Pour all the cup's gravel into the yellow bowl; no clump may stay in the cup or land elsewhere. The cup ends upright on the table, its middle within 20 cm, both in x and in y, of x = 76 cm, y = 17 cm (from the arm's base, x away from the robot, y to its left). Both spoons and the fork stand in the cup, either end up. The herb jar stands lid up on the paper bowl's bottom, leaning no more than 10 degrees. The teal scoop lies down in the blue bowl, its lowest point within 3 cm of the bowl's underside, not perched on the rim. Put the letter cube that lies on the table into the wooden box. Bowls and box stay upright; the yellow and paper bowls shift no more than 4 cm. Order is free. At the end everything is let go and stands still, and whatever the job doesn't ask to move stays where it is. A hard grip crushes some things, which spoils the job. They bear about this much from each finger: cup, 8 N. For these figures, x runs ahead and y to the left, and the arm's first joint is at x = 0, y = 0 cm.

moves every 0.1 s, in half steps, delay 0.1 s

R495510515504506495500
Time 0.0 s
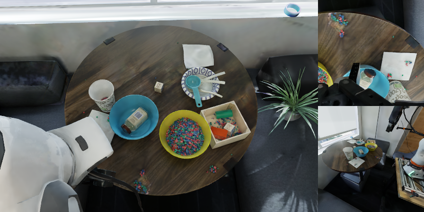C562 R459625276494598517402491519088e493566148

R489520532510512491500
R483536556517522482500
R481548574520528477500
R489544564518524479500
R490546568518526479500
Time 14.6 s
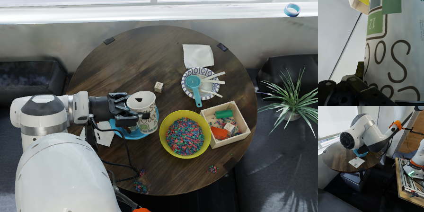C562 R493656329593531518469544584078e486575231

R549486462475486494500
R559488457473486493500
R544486469479488493500
R546484469479488493500
R547484467475486492500
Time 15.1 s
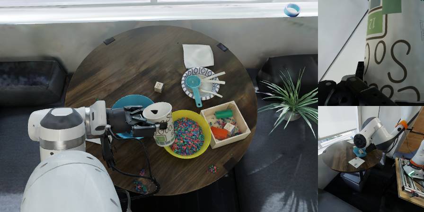C562 R506657320594529517469556577078e489569223

R555486462473486491500
R541486474479486493500
R545484473479486493500
R547484474477484492500
R556486471473484491500
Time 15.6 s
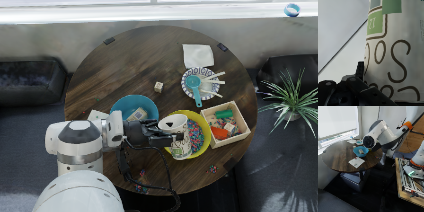C562 R517658311595527515470567568078e491565215

R541484484480484491500
R543484485479482489500
R545486486477480488500
R552490484473480487500
R547490491467480485500
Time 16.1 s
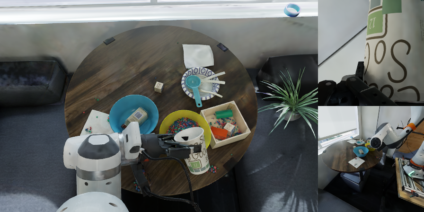C562 R529660302596525513472577557078e491563208

R540490499460482480500
R520488517456482479500
R504486531455484476500
R491482545456486474500
R481482555455488472500
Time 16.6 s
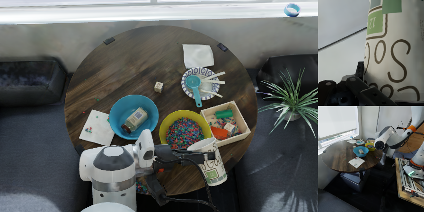C562 R538662295597519512478591535078e492562207

R473484562456490473500
R466486571456490473500
R463486572460490474500
R463484572460492474500
R466484571463492477500
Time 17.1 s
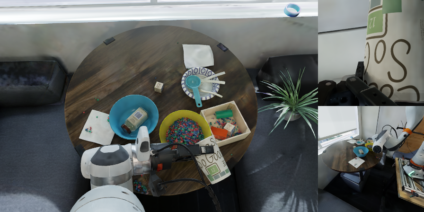C562 R538661297599509511490599509078e493565214

R466482569465492478500
R467480567467492478500
R467478565469492479500
R468476563469492479500
R469476561471494480500
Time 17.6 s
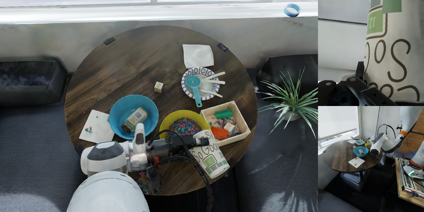C562 R536660300599500511501599488078e494568221

R469478561471494480500
R469480561471494480500
R468482563471494480500
R467482561471494480500
R467482561471494480500
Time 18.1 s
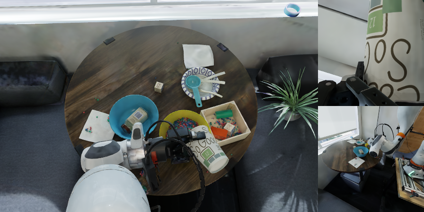C562 R535658303599493512510595470078e493570225

R467484561473492480500
R467484561473492480500
R467486561473494480500
R465486560474494478500
R465488560474494478500
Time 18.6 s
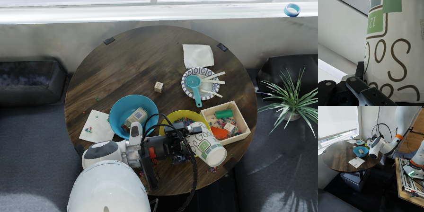C562 R534657305598486514519587454078e493572228

R465490560471494480500
R465490560471494480500
R466488558475494481500
R466488558477494482500
R468488552486494487500
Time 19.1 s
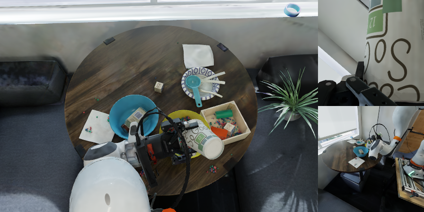C562 R533657308596480518527575439078e492575231

R469490549493494489500
R469490547496494492500
R470488545498494493500
R470488545500494494500
R470488545502494494500
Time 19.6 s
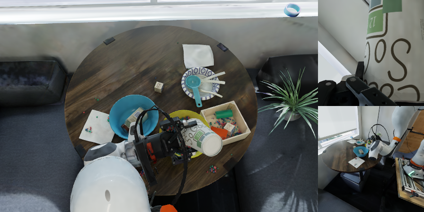C562 R532657309596478519529570435078e492576232

R475492538501496496500
R483498526
R493500515
R501500504
hold
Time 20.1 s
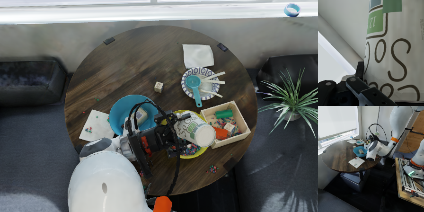C562 R528656315595476521532570436078e491577235

R503498497
R501498496
R501498496
R501498496
R501498496
R501498496
R501498496
R501498496
R503496492509498505500
R504494487518498510500
R509490480532498517500
R513492473540500524500
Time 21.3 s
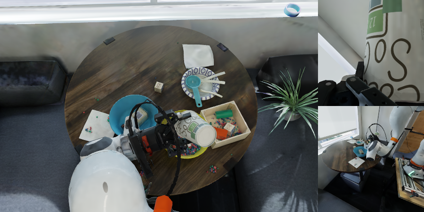C562 R529655315595476521532573440078e491577234

R515494467545500530500
R515496467548500533500
R516496465549500536500
R514496465549500536500
R512496466549500536500
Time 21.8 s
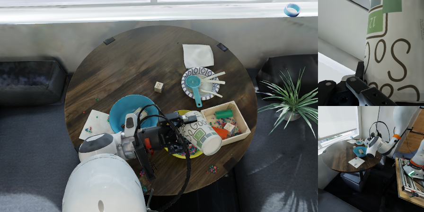C562 R531653312598484516521590462078e491573229

R508496469550500534500
R504498476550500534500
R498500482550500534500
R486502497550500534500
R475502511550500534500
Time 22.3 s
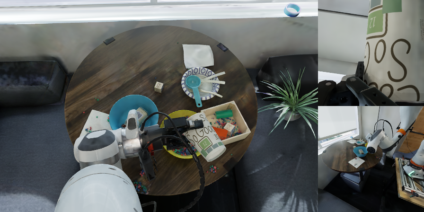C562 R532650309599497513504600492078e492568221

R459504533549500531500
R447506552549502531500
R451510551537504527500
R446516560535504527500
R441522569535504527500
